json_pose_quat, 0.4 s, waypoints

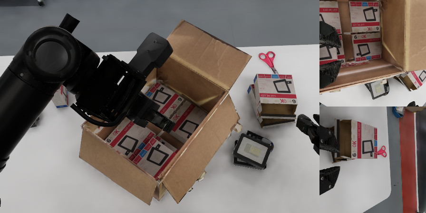R 460 -453 115, 75 -13 -64, -17 -98 0, 28. L 463 -65 196, 12 -43 -89, -78 -60 19, 27. Camera 156 -13 838, 48 -7 -88, -14 -99 0
{"right": {"position": [0.460, -0.453, 0.115], "rotation": [0.037, 0.903, -0.079, 0.421], "gripper": 0.028}, "left": {"position": [0.463, -0.065, 0.196], "rotation": [0.176, 0.882, -0.411, 0.148], "gripper": 0.027}}

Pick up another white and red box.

{"left": {"position": [0.466, -0.052, 0.239], "rotation": [0.173, 0.883, -0.411, 0.148], "gripper": 0.050}}
